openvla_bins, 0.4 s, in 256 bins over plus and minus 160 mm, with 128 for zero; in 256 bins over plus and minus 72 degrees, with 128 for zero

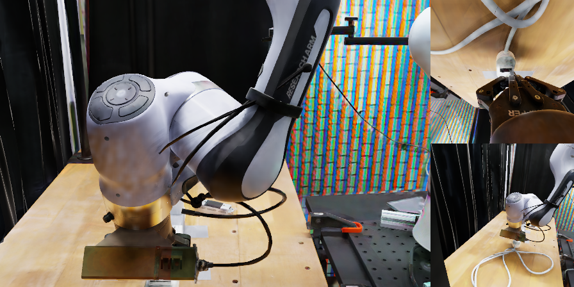R -99 197 700, -1 72 70, -100 0 -1, 0. Camera 468, 0 -94 -34

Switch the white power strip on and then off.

145 123 126 128 128 128 0
